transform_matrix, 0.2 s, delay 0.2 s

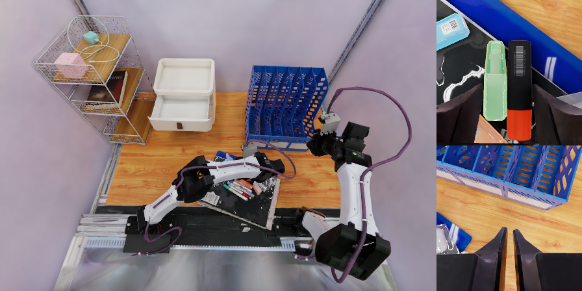R 294 -348 195, 78 21 -58, 26 -97 -1, 8. L 242 -90 37, 62 25 -74, 27 -96 -10, 52. Camera -114 11 860, 51 2 -86, 2 -100 -1
right matrix: 0.565 0.260 0.783 0.294 0.147 -0.966 0.215 -0.348 0.812 -0.006 -0.583 0.195; gripper: 0.008
left matrix: 0.736 0.266 0.623 0.242 0.138 -0.959 0.247 -0.090 0.663 -0.096 -0.743 0.037; gripper: 0.052

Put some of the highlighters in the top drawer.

right matrix: 0.564 0.260 0.784 0.294 0.147 -0.965 0.215 -0.347 0.813 -0.006 -0.583 0.195; gripper: 0.007
left matrix: 0.743 0.268 0.613 0.242 0.138 -0.958 0.252 -0.086 0.655 -0.103 -0.749 0.040; gripper: 0.011
